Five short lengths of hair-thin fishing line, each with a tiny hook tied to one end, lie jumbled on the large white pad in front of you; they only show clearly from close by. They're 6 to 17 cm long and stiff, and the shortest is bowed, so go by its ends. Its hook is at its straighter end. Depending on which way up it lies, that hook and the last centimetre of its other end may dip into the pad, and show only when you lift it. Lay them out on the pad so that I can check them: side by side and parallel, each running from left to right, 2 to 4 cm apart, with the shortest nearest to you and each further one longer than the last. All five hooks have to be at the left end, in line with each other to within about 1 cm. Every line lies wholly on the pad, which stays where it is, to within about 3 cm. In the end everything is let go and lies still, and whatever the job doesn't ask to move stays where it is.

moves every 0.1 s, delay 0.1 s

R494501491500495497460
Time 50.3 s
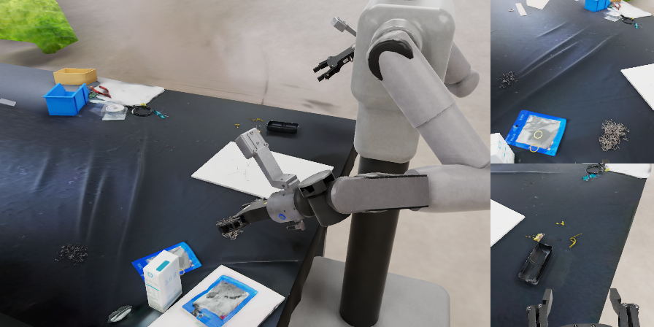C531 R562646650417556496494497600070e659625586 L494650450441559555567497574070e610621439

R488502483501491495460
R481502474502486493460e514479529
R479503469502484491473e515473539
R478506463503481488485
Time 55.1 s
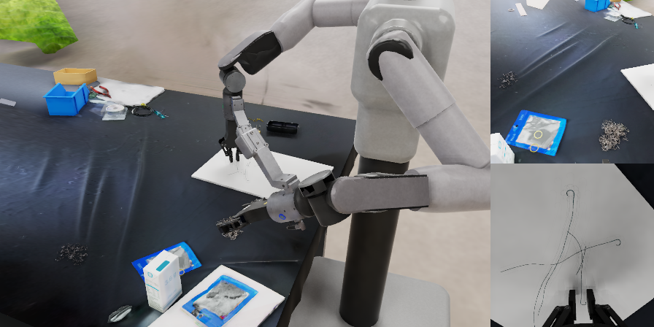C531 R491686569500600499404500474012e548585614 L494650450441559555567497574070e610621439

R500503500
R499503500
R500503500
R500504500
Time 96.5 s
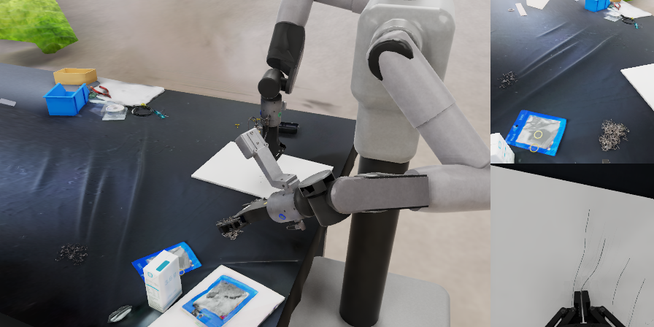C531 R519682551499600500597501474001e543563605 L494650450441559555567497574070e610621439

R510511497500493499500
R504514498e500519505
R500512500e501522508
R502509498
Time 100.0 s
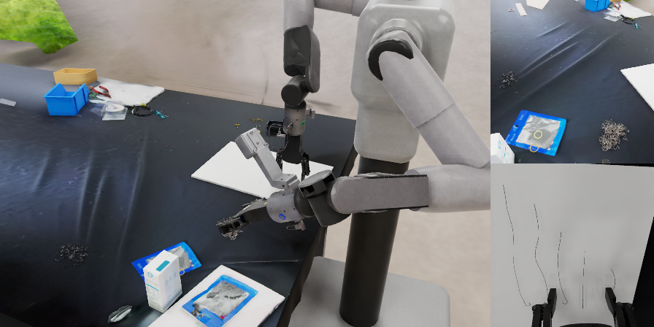C531 R533682538500600500590500457059e540566599 L494650450441559555567497574070e610621439

R500501500500500500495
R499501500500500500495
R499501500500500500495e501504503
R500501500500500500495
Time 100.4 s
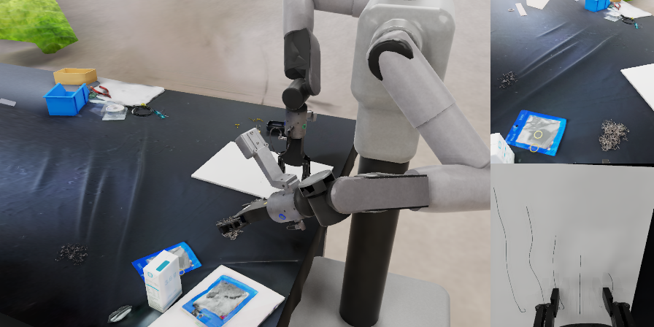C531 R534683538500600500590500457052e540568599 L494650450441559555567497574070e610621439

R499500499499501500495
R499500500499500500495
R500500500500500500495
R500500500500500500495
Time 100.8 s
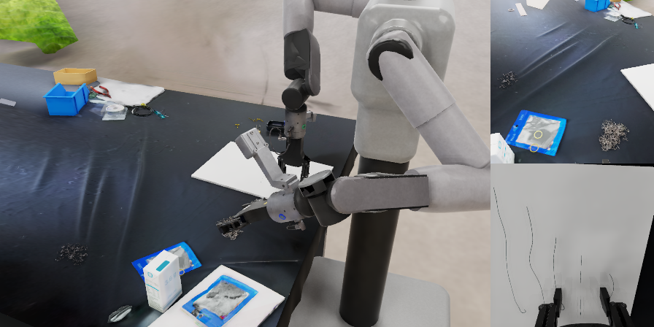C531 R534683538500600500590500457045e540568599 L494650450441559555567497574070e610621439

R500500499500500500495
R500500500500500500495
R500500500500500500495
R500500500500500500495
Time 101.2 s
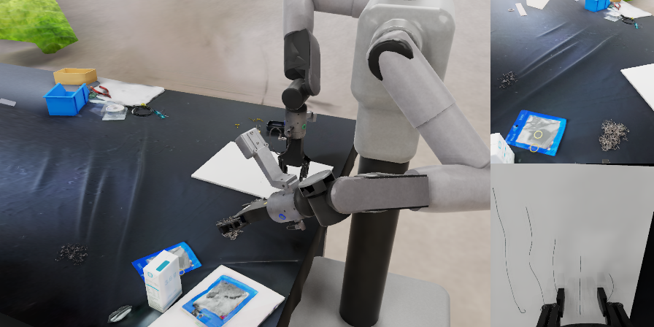C531 R534683538500600500590500457039e540569599 L494650450441559555567497574070e610621439

R500500500500500500495
R500500500500500500495
R500500500500500500495
R500500500500500500495
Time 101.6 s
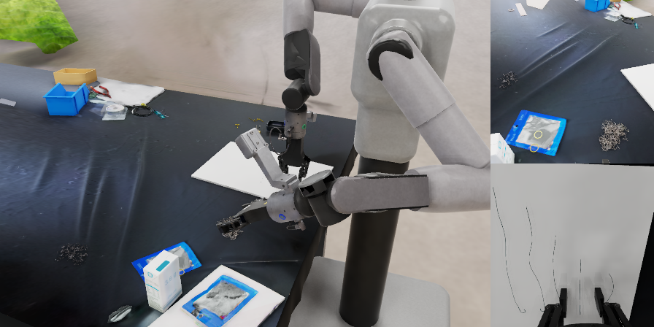C531 R534683538500600500590500457032e540569599 L494650450441559555567497574070e610621439

R500500500500500500495
R500500500500500500495
R500500500500500500495
R500500500500500500495
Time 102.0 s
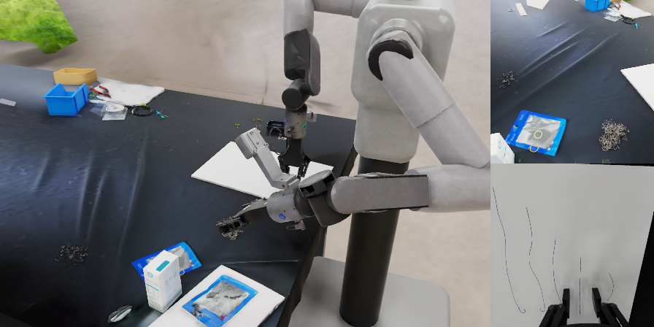C531 R534683538500600500590500457025e540569599 L494650450441559555567497574070e610621439

R500500500500500500495
R500500500500500500495
R500500500500500500495
R500500500500500500495
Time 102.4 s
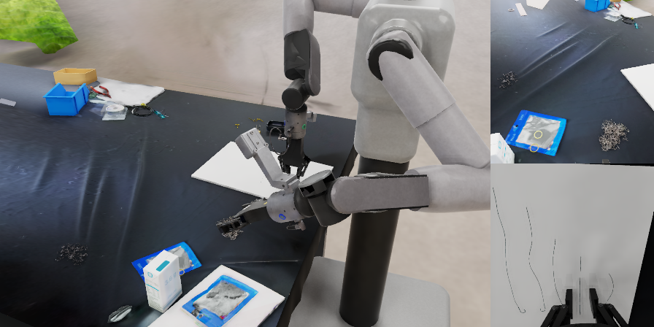C531 R534683538500600500590500457019e540569599 L494650450441559555567497574070e610621439

R500500500500500500495
hold
hold
hold
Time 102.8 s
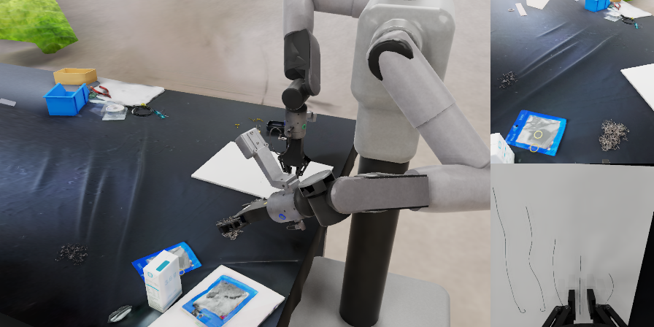C531 R534683538500600500590500457013e540569599 L494650450441559555567497574070e610621439

hold
R500505501
R500510501
R501510501
R501508500e501513503
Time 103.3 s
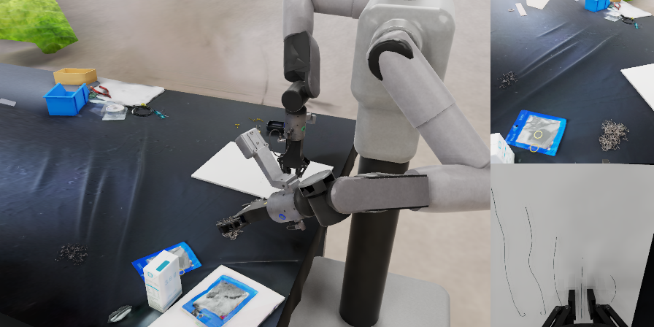C531 R533685538500600500590500457013e540570600 L494650450441559555567497574070e610621439

R501508500e501514504
R501508499
R500506500500500500495
R500505500500500500495
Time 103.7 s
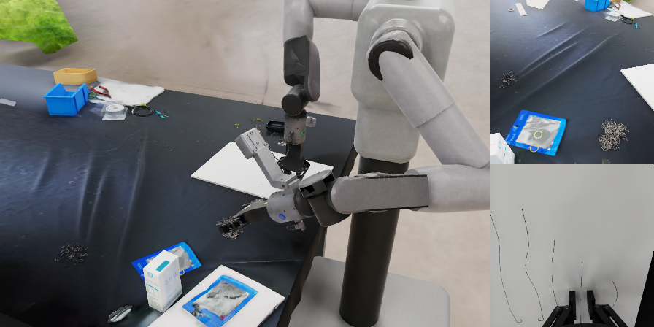C531 R534687538500600500590500457011e540574600 L494650450441559555567497574070e610621439

R500504501500501500495
R500503502500501500495
R500502502
R500502502
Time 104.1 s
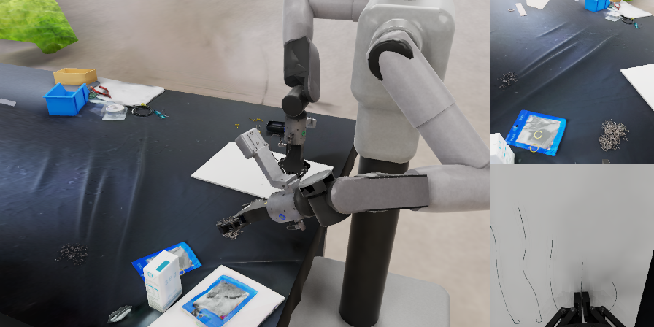C531 R534688537500600499590500457001e540575600 L494650450441559555567497574070e610621439

R500502502
R500501502
R500497502
R500493502
R499483502
R499475501
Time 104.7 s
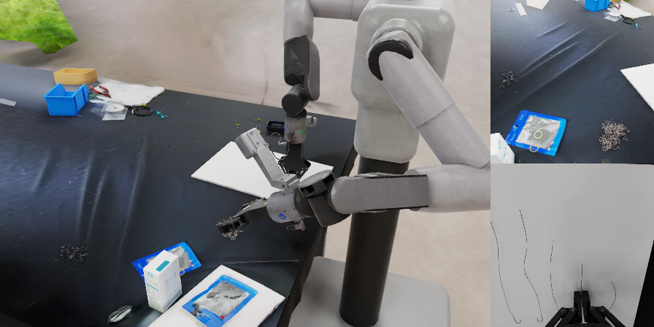C531 R534686538501600500590499456001e541573601 L494650450441559555567497574070e610621439

R498483500
R498494500
hold
hold
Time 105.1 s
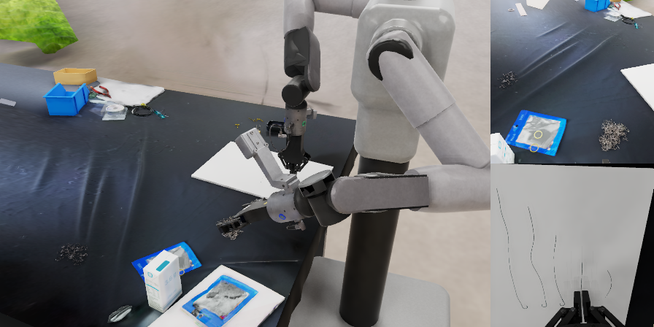C531 R534681538500600500590500456001e541570602 L494650450441559555567497574070e610621439

R502499499495497488500
R503499498489495476500
R500499499485496465500
R502499499483494457500e490506467
R502499503485493457500e488515457
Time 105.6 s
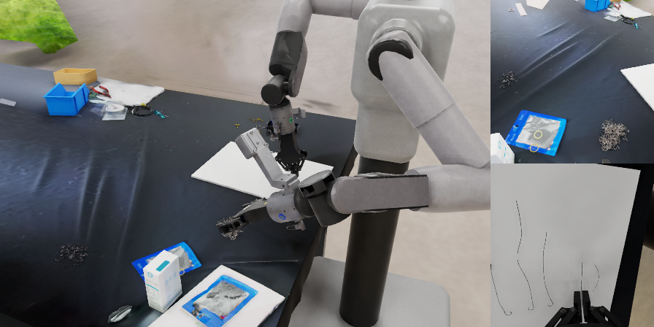C531 R536681535526596487588471463001e541573603 L494650450441559555567497574070e610621439

R502497507487491458500e489529452
R501501510491492468500e493533463
R501506511495494479500e498534474
R500510507499497489500e501528487
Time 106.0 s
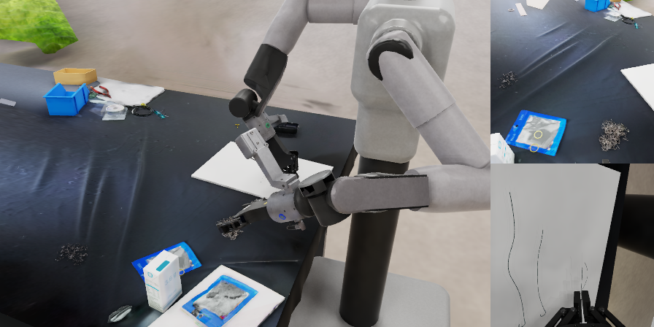C531 R536682535558578478574438475001e539578594 L494650450441559555567497574070e610621439

R501512500
R502504496499500500511
R500499499500500500511
R500497500500500500508
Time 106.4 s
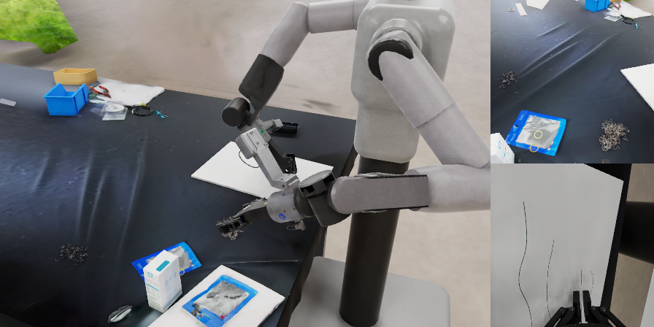C531 R536684536563575479571433476006e539585591 L494650450441559555567497574070e610621439

Re501504504
Re502505504
R502500498
R502501499
